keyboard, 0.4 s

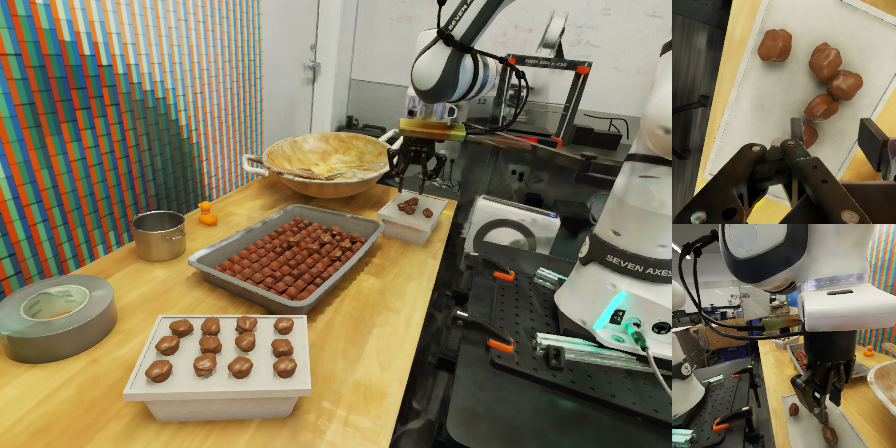R 211 307 873, 1 100 0, -100 1 8, 42. Camera 414, 4 43 90, 100 -9 0

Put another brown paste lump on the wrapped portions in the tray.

> d11 f4 w8 x1
